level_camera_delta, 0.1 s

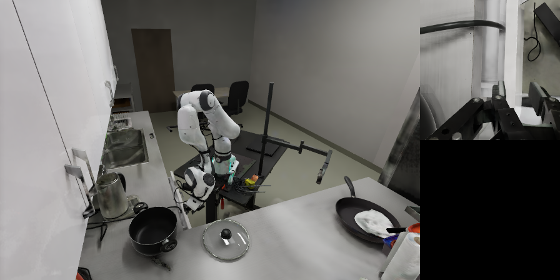R -122 947 920, -35 91 24, 91 27 32, 33. Camera 967, 0 45 89, 100 0 0

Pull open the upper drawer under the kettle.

R488535508500500500499
